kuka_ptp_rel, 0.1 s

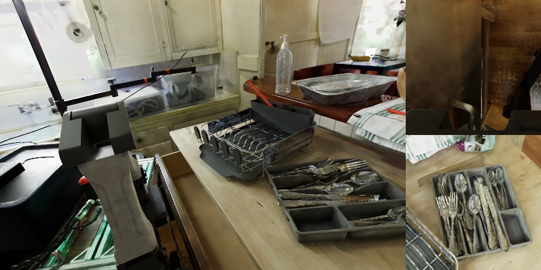R joints -90 125 44 -8 -25 1, 72 -225 -129, 42 -1 -91, -91 2 -42, 23. Camera 51 -532 444, 30 85 -43, 92 -38 -11

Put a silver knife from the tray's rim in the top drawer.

PTP_REL {A1 0.04, A2 0.08, A3 -0.02, A4 0.08, A5 0.00, A6 0.02}
GRIP(22.2)
